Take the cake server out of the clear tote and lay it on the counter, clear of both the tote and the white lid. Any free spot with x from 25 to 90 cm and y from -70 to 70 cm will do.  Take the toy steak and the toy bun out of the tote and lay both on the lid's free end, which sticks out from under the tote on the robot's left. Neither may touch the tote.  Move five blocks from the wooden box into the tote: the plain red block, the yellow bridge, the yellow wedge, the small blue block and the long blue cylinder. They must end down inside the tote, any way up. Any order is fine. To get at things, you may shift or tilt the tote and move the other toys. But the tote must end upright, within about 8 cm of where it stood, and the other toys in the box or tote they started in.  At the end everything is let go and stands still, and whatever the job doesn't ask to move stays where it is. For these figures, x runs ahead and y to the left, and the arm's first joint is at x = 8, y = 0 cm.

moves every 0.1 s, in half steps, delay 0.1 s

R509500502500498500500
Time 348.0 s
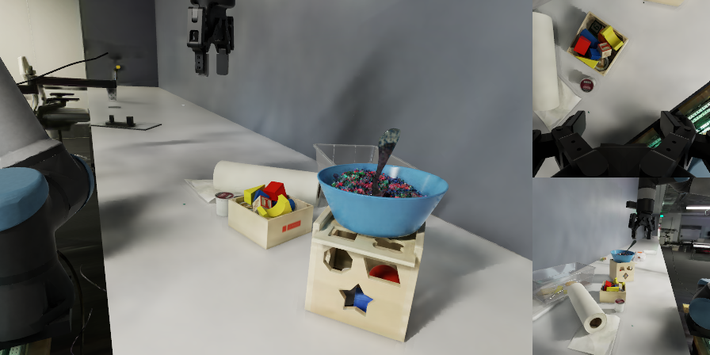C517 R476505415500600502473501404085

R536500507500490500500
R575502517500480500500
R614508528500470500500
R644520538500462500500
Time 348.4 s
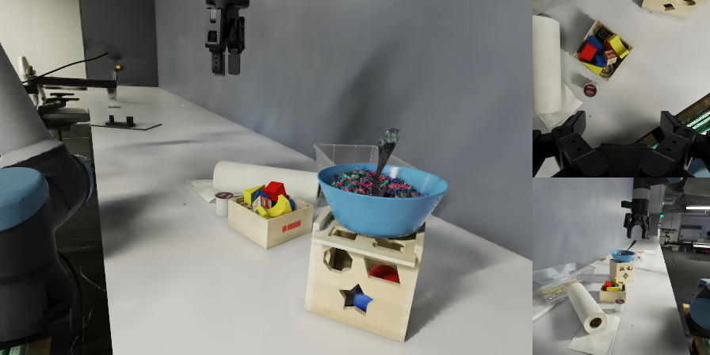C517 R485505417500600502481502402085

R668538551498454499500
R684558562497450500500
R691578573497448500500
R687598581499446502500
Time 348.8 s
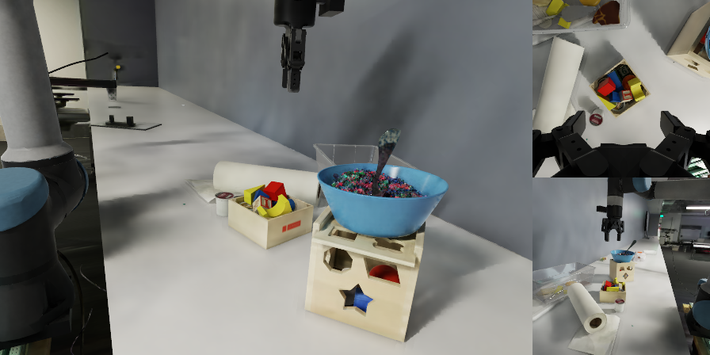C517 R517512426500600501510501400085

R676614587500448500500
R658626587500450500500
R633626581499456502500
R606616571499462502500
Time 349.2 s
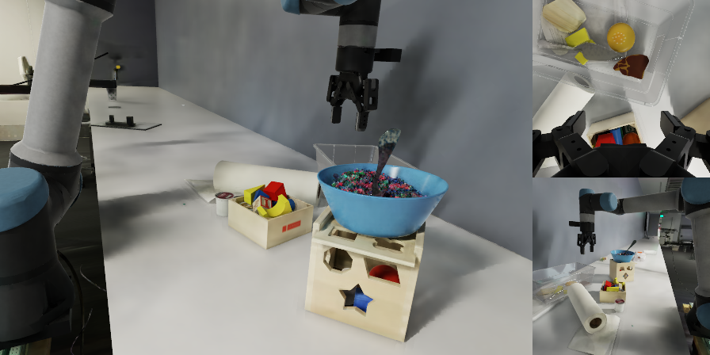C517 R548532441501600500541500409085

R576594556499472502500
R544562535500482500500
R518530516500492500500
R502510504
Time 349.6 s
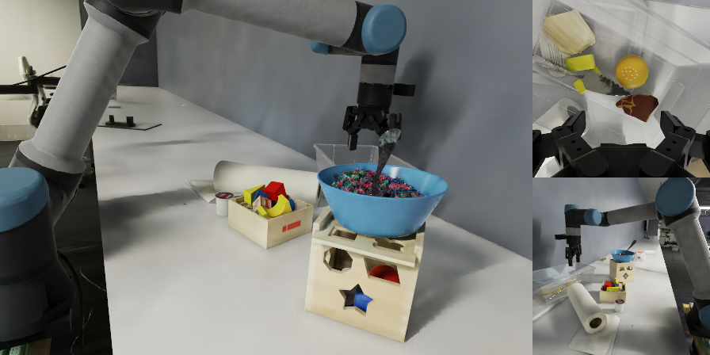C517 R562547450500600500555500417085

R499506502
R499506502
R499504502
R497504500
R497504500
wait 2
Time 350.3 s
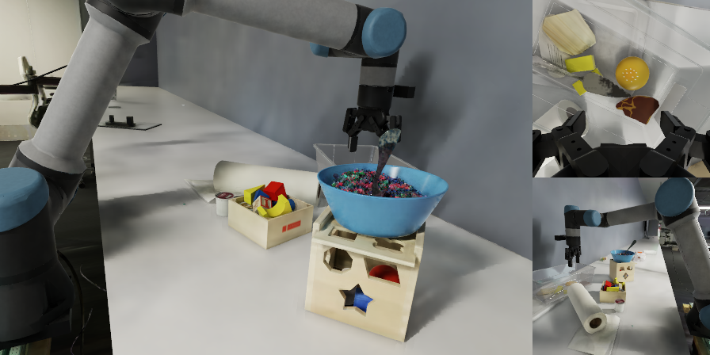C517 R562548451500600500556500417085

hold
R524552503499512502500
R564646505499536502500
R574686506500544500500
R547622501500530500500
R513538498500510500500
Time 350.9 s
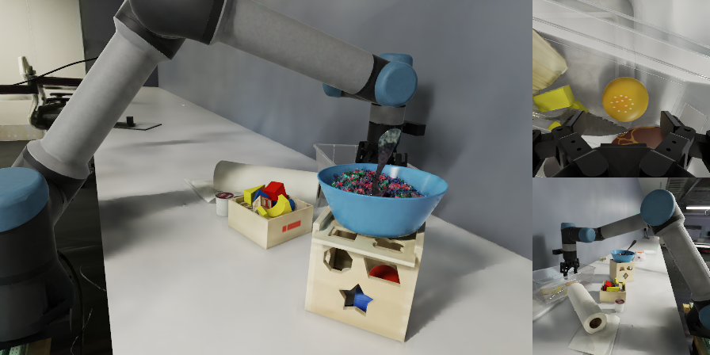C517 R571571452500600500539500408085

R501500496
hold
R501498496
R501498496
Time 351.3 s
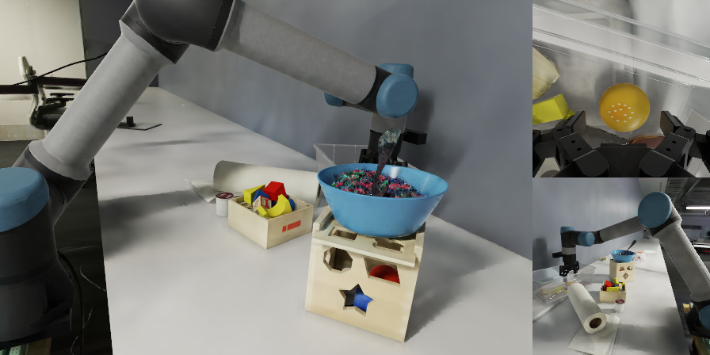C517 R572573452500600500537500407085

hold
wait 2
R500514500
R500542500
R498554499
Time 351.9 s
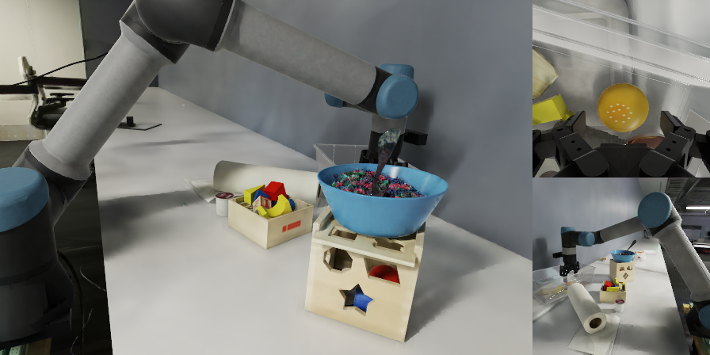C517 R572575452500600500537500407085

R498538499
R498516499
R500506500
R500506500
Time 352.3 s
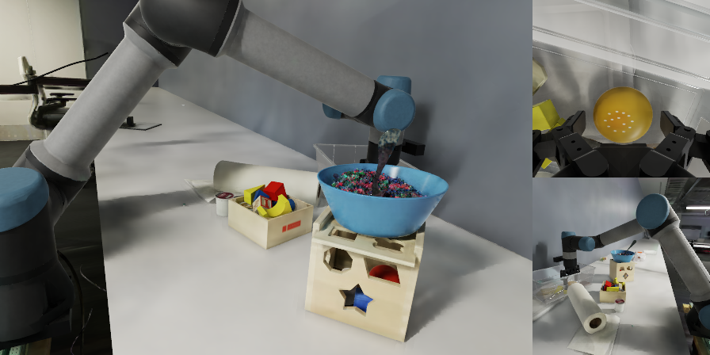C517 R572580451500600500537500407085

R500506500
R500506500
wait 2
R500500500500500500460
R500500500500500500460
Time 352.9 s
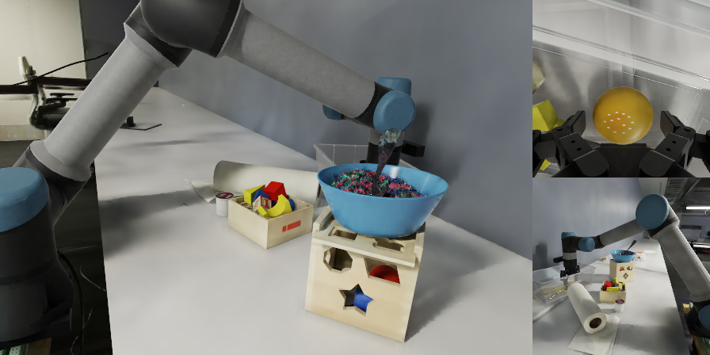C517 R572580451500600500537500407085

R500500500500500500461
R500500500500500500476
R500500500500500500481
R500500500500500500481
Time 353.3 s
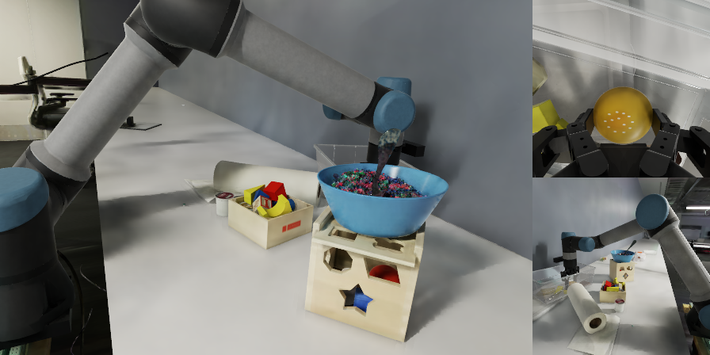C517 R572580452500600500537500407064

R507474498500500500481
R514450499
R509408505
R499384513500498500490
R479382545501484498490
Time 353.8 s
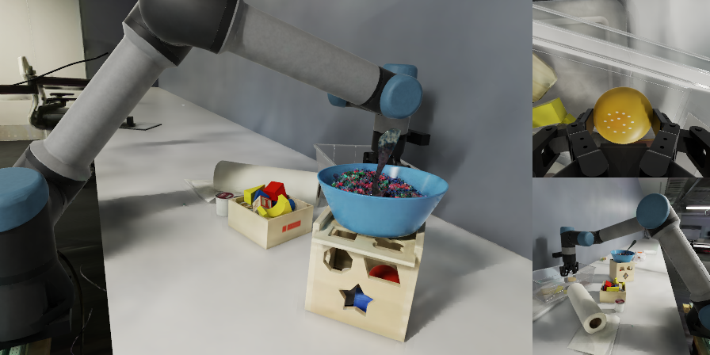C517 R573571452499600500537500407064

R467400575501470498490
R454416598501460498490
R455420601500460500490
R452422604501462498490
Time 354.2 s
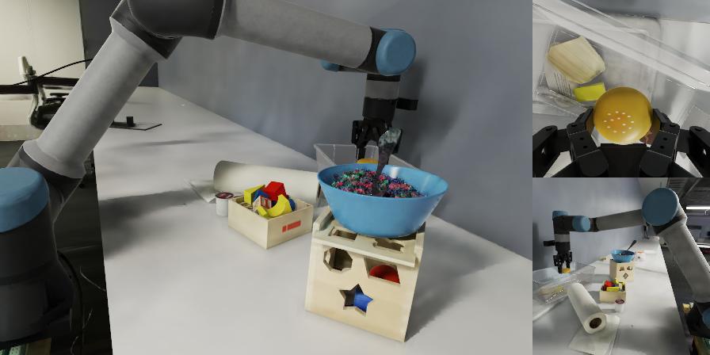C517 R567554464499600500553500415064

R452422604501462498490
R450424603501462498490
R452424604500462500490
R452428604500462500490
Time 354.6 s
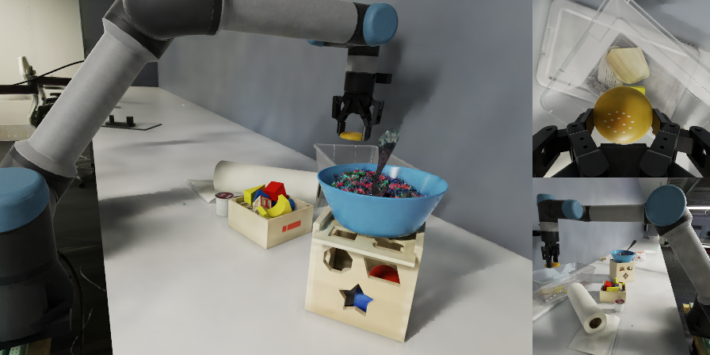C517 R559540483500600500572500430064

R452430604500462500490
R452430601500462500490
R452432601500462500490
R459444584500468500490
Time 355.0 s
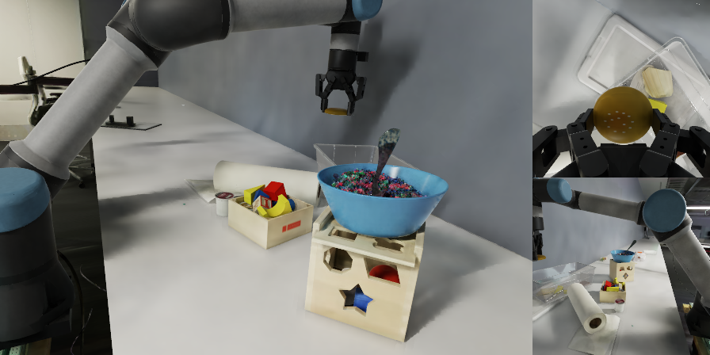C517 R550527501499600500586500449064

R467456569500474500490
R481476537500486500490
R490490518500494500490
R496500502
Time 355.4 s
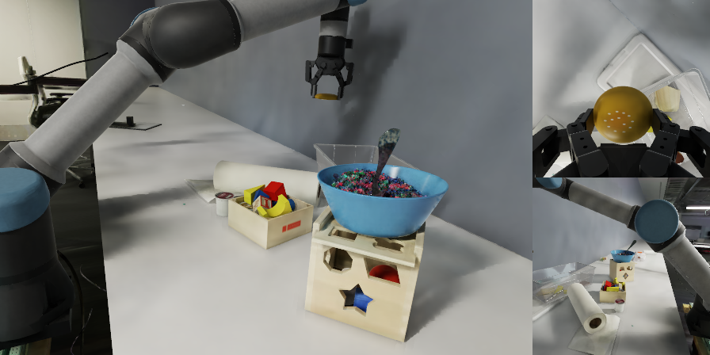C517 R546521512500600500592500462064

R497498503
R497496503
R497494503
hold
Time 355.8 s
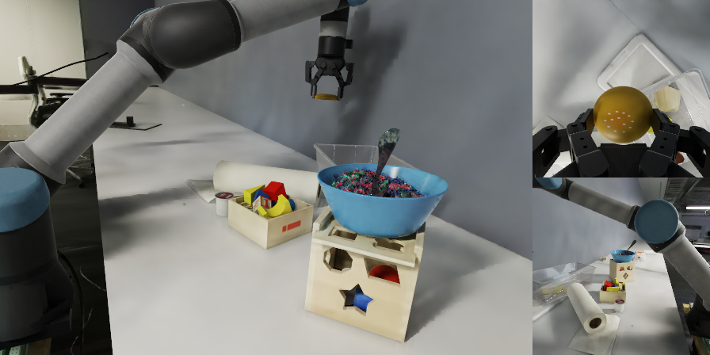C517 R545521512499600500592500462064

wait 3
R502514504500498500490
R506550511500490500490
R511598520500482500490
R509640526501474498490
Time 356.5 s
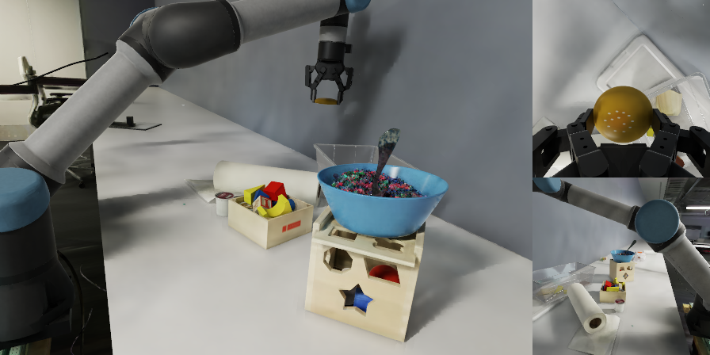C517 R546526514499600500594500465063

R500670524501468498490
R486686517500466500490
R473682506500466500490
R464664498500470500490
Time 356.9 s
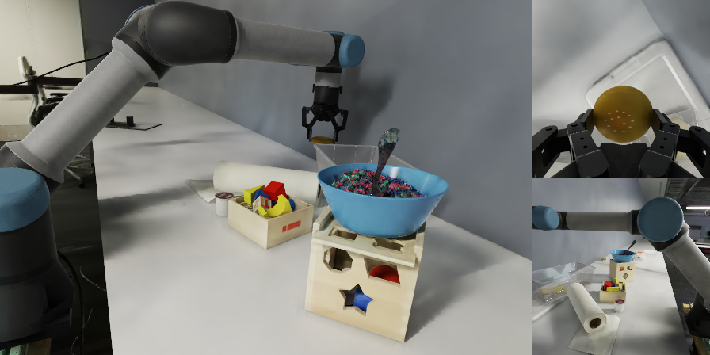C517 R546558517500600500599500484063

R463632491500474500490
R473582492500484500490
R486534495500492500490
R496504499
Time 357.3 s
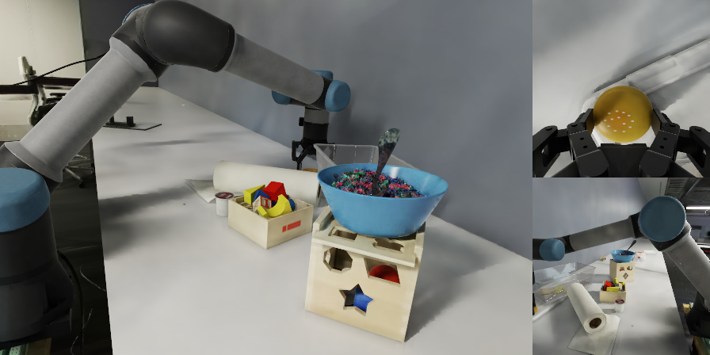C517 R540580516499600500600501498063

R500496500
R500496500
R500496500
hold
R500498500501500498514
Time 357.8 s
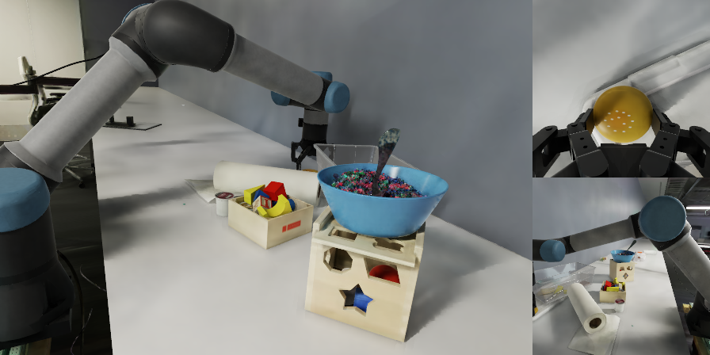C517 R540581516499600500600501499063

R500498500501500498512
R500498500500500500512
R500498500500500500506
R500476500
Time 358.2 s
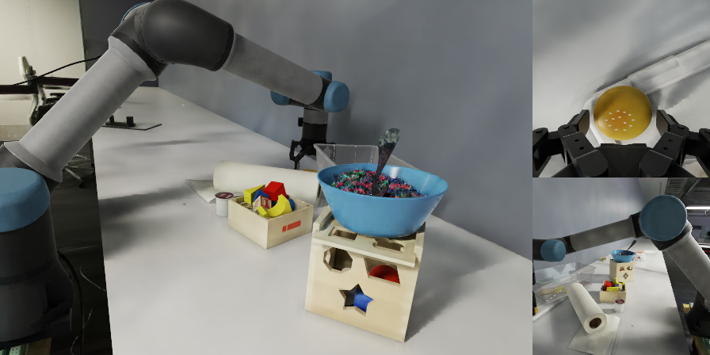C517 R540580516500600500600500499076

R500456500
R500420500
R500400500
R503386497
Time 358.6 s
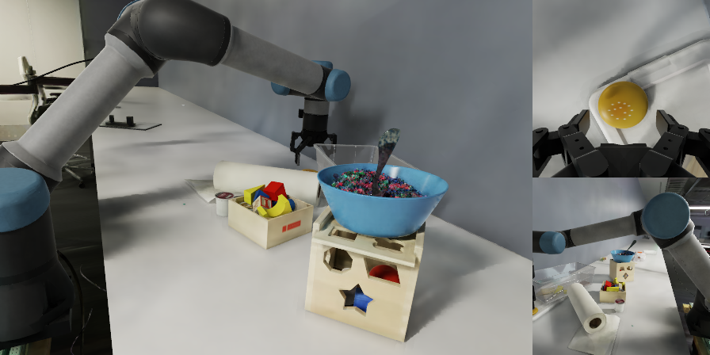C517 R540571516500600500600500499076

R504386493
R513398466500494503481
R522410445499486507481
R525438437499484507471
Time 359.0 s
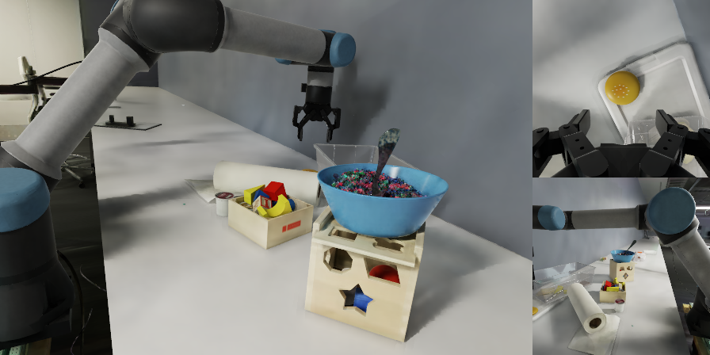C517 R541552513499600500600501502067

R521456449499488504486
R512478471502494501490
R506488487
R503496497
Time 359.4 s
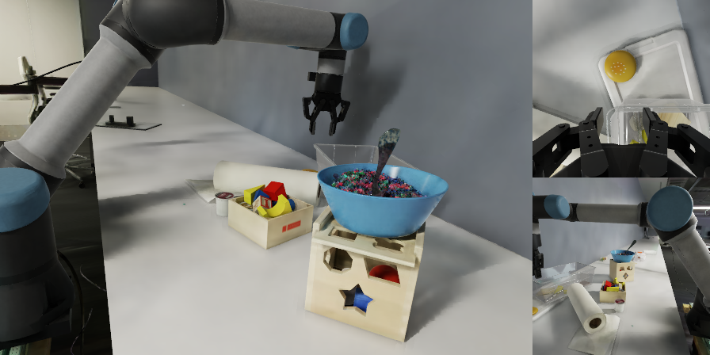C517 R543545505496600499600504509046

R503498497
R503498497
hold
hold
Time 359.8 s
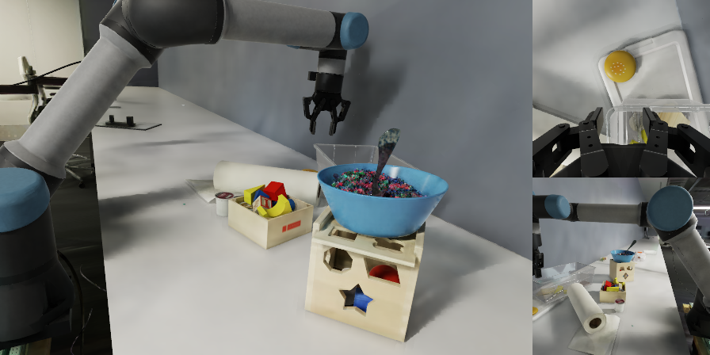C517 R544544505496600500600504509046

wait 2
R511510481499498502500
R540540429497494503500
R569576363498488506500
R580604310499482507500
R569608295499480507500
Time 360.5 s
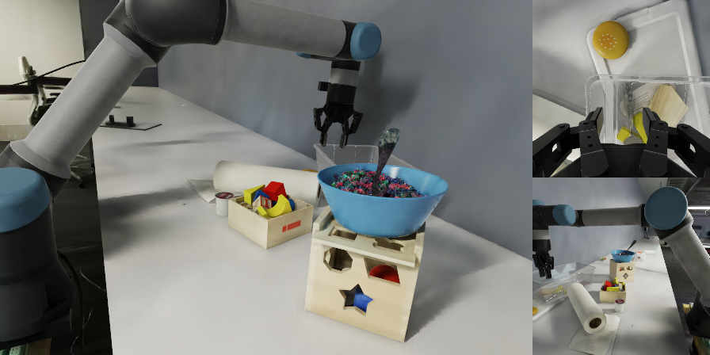C517 R552553489493600498599507514046

R548598314499484507500
R525566374500490506500
R509532441
R502508486
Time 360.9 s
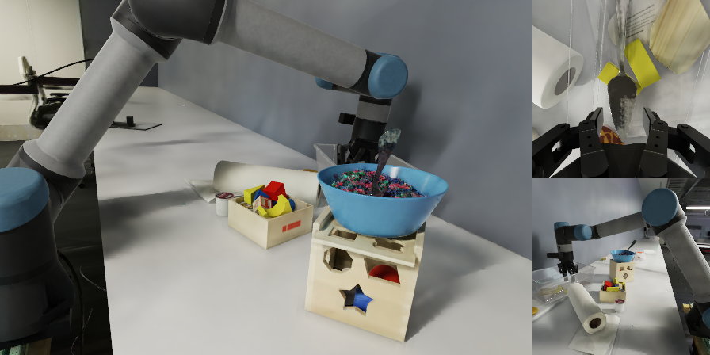C517 R560569459489599498597511522046

hold
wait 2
R497518500
R494550498500502500500
R493562496
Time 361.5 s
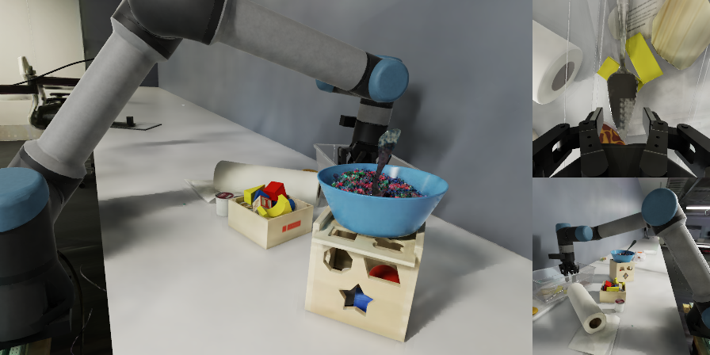C517 R560571458490599498597511523046

R494544498
R497518500
R498508499
R498508499
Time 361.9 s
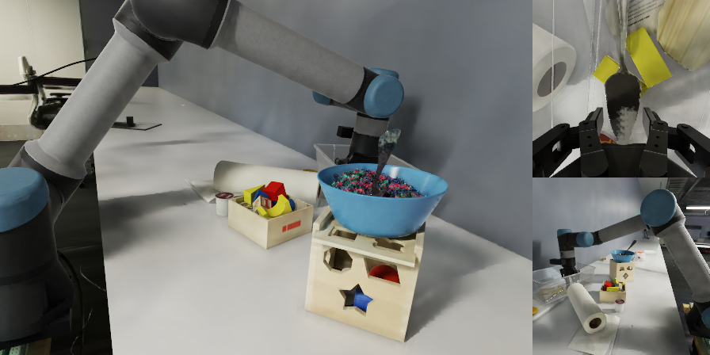C517 R559577458490599498597510522046

R500506500
hold
hold
hold
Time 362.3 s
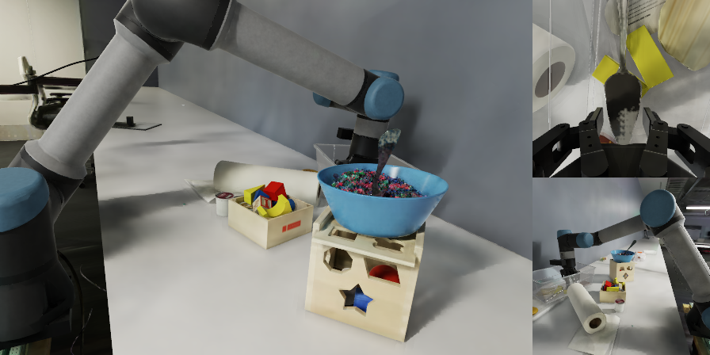C517 R559577458489599498597511522046

R500500500500500500466
R500500500500500500466
R500498500500500500467
R500498500500500500479
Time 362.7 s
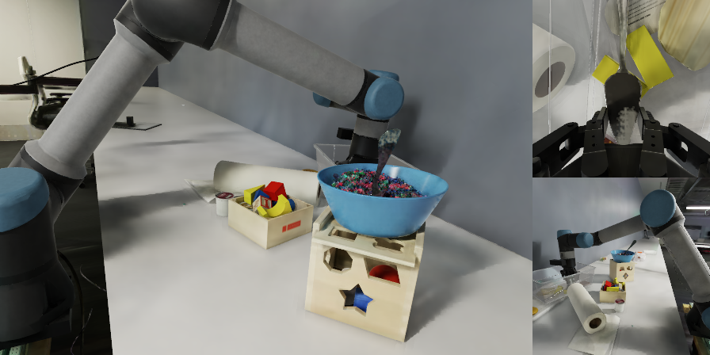C517 R559577458489599498597511522034

R500498500500500500479
R500498500498500499479
R507470501
R511442502
R520402504
R524382503
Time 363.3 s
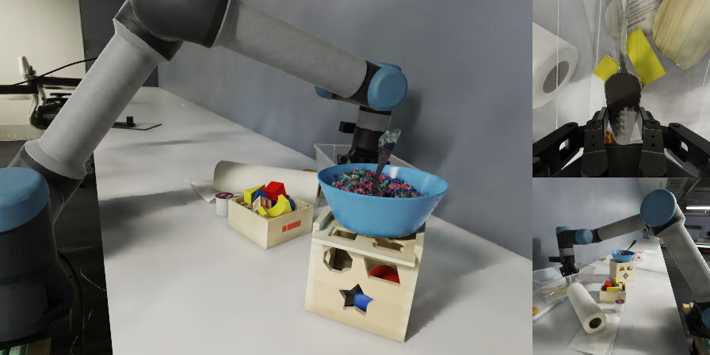C517 R561571458489599497597511522034

R500372503
R470376503503500497490
R434390506
R417400507504500495490
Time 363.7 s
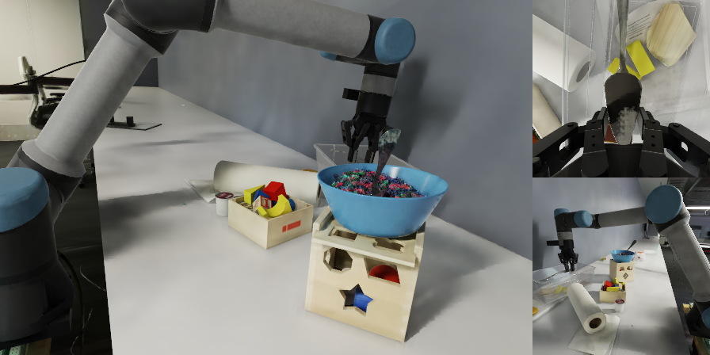C517 R559550459490599498597511522034

R401410507
R398410507502500494490
R400412508
R400412508502500494490
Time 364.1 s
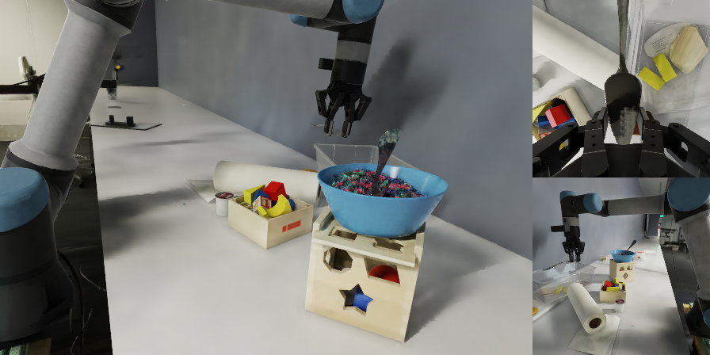C517 R542534460492600499597508522034

R417426507
R432440505
R463468503
R483486501
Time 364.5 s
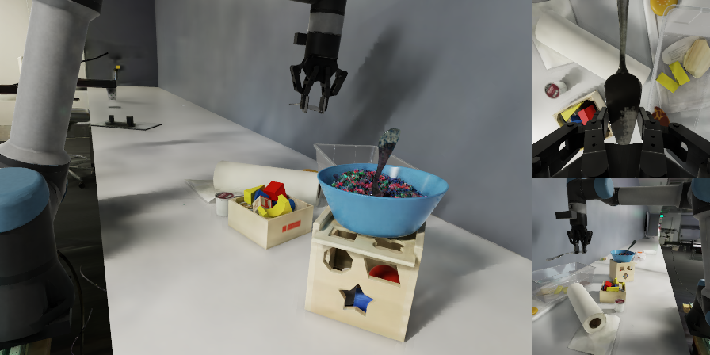C517 R528522461494600500597506522034

R496498502
R496498502
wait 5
R502514513
R506550545503500497490
R506602587
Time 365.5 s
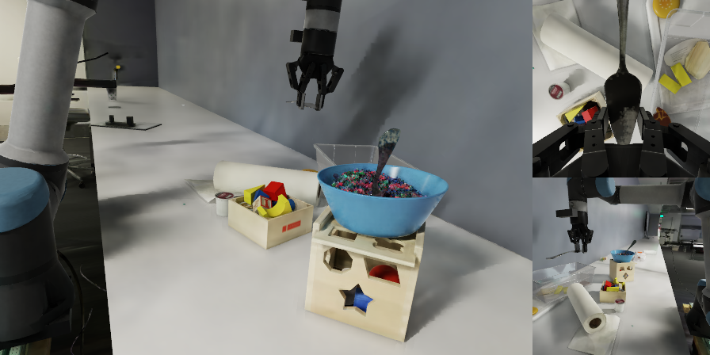C517 R527522462494600500597505522034

R497652625504500495490
R482686649504500498490
R458702657505500497490
R439700649505500497490
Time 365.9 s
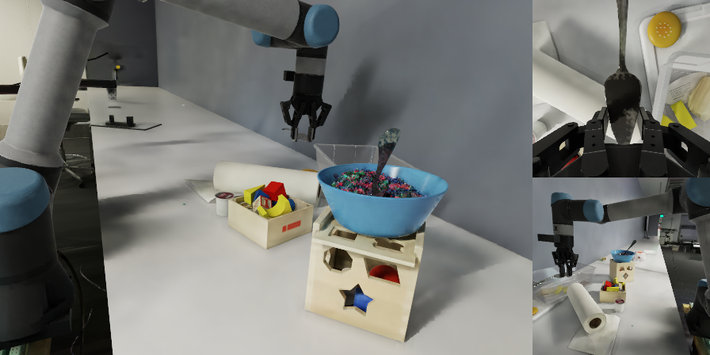C517 R526549485497600503598502522033

R428682625504500498490
R433648595504500501490
R452596559
R478546526
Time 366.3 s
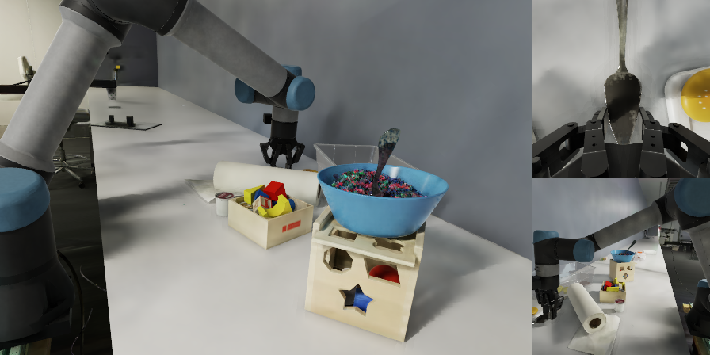C517 R514579507498600507598500522033

R493516505
R500508500
R501506498
R501504498
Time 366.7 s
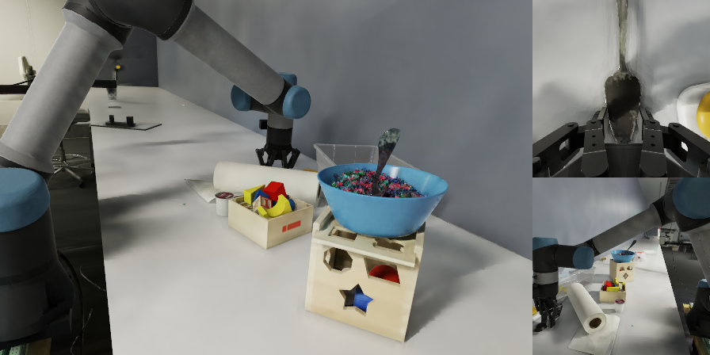C517 R512583509498600507598500522033

R501504498
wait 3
R500504500500500500514
R500504500500500500514
R501502498500500500514
R501502498500500500508
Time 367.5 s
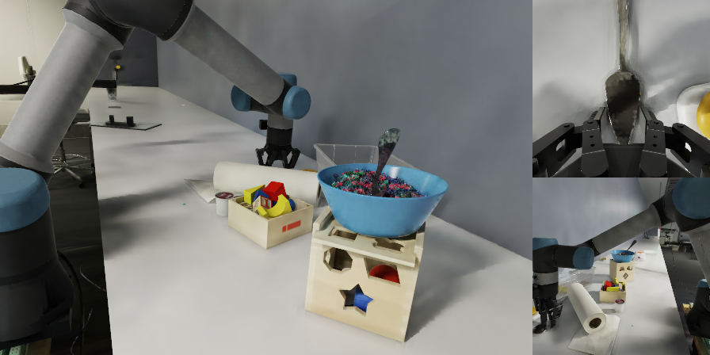C517 R512583509498600507598500522043

hold
hold
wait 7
R500474500
R500446500
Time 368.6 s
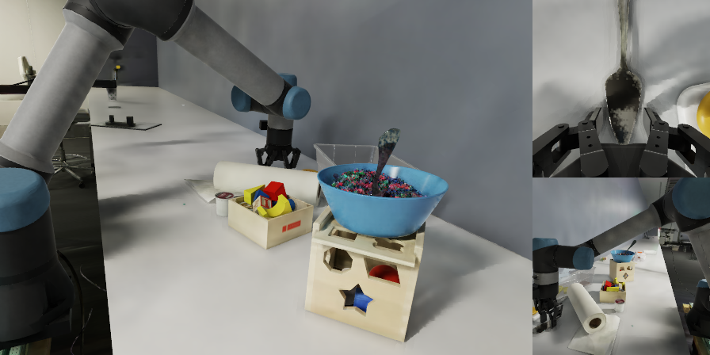C517 R512583509498600507598500522047

R511410488
R522394474
R541394450498502499500
R551404436
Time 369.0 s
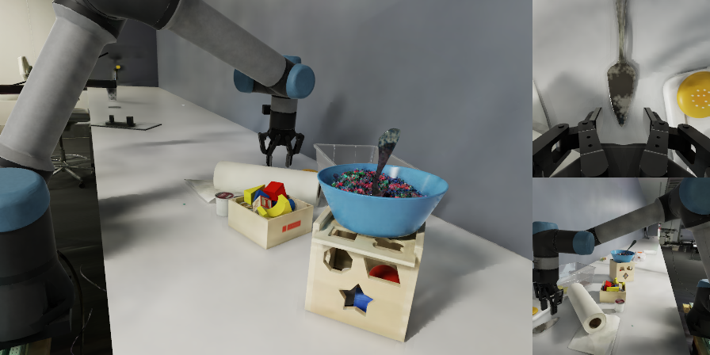C517 R514569505497600506598501522047

R559412424497504497500
R559412424
R559412424500504497495
R559410426500502497495
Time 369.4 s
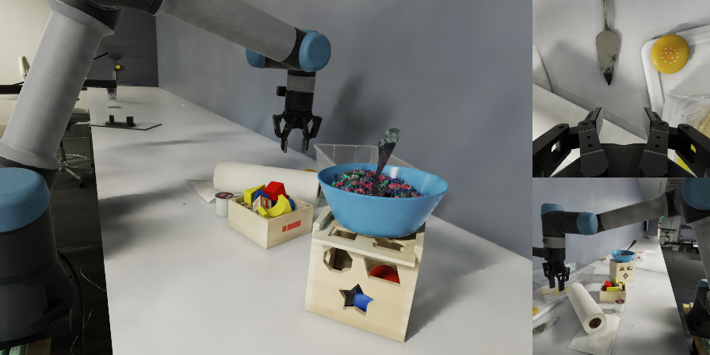C517 R524554492498600505598501520047

R557410425498502499494
R557412425
R547426437498502499500
R538440451
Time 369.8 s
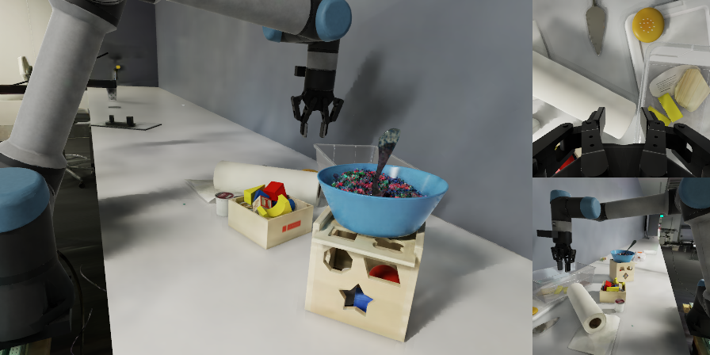C517 R535540478498600504598502519041

R520464475
R509478489
R500488500
R500490500
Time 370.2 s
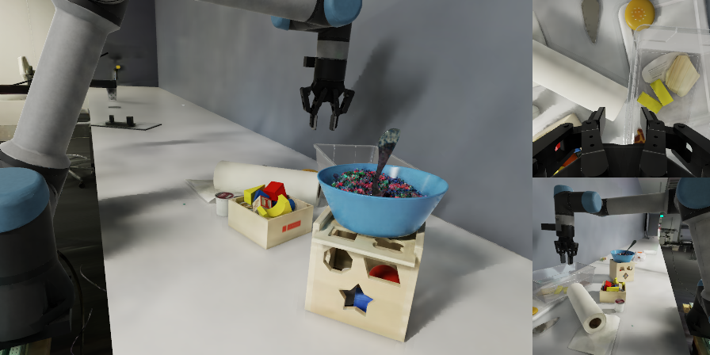C517 R538535474498600503598501518041

R499490502
R499490502
R499494502
hold
hold
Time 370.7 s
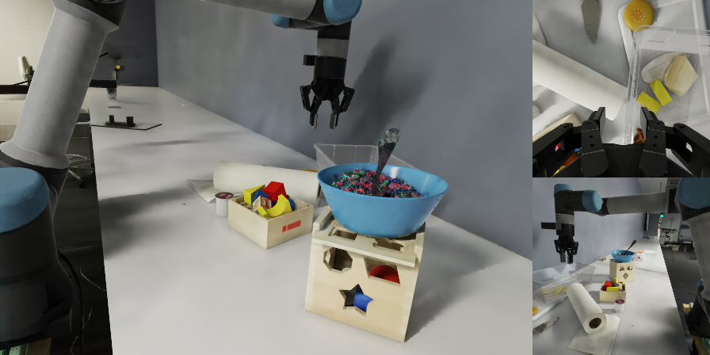C517 R538534474499600503598501518041

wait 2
R520520483
R568576434498504499500
R617644374496506499500
R634688328496506499500
R612684322494506500500
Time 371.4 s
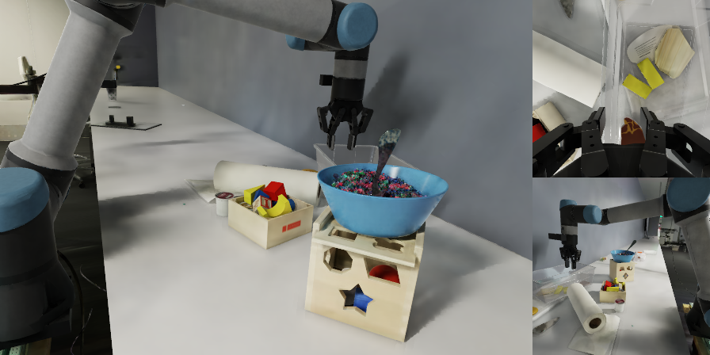C517 R552549460500600502599499516041

R570636365
R529568433
R506524481
R500510497
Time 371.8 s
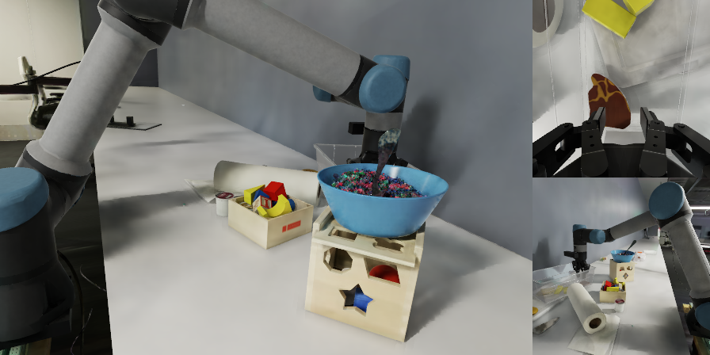C517 R564570439501600500599499514041

R500508497
R500508497
R498506499
R498504499
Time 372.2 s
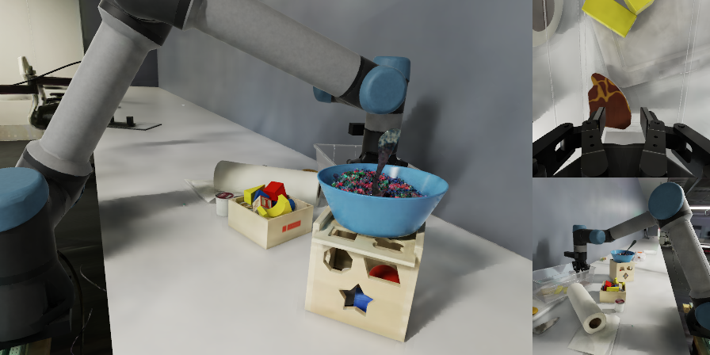C517 R564570439500600500599500514041

hold
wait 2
R502514501
R502540501
R502550501
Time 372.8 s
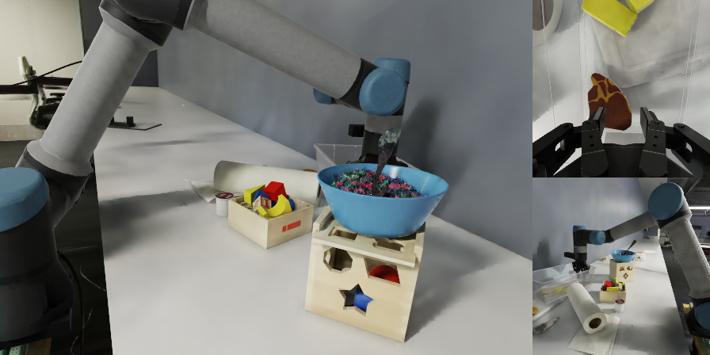C517 R564572439500600500599500514041

R500532500
R500510500
hold
hold
